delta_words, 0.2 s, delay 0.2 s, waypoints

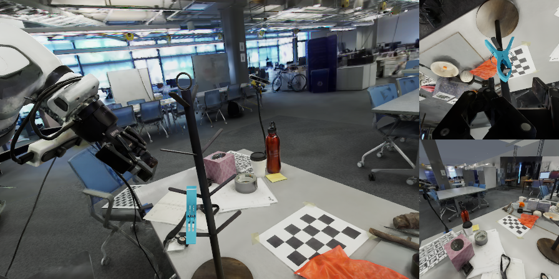R -153 178 415, 57 82 3, -5 -1 100, 58. Camera 544, -4 30 95, 99 14 0

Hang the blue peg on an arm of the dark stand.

R right 1 up 1 tipaway 0 open 1
